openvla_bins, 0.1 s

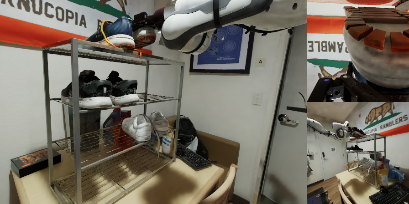R -57 -331 667, -71 -14 69, -70 11 -70, 82. Camera 541, 6 -98 -16

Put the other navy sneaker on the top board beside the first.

128 133 129 128 128 128 124
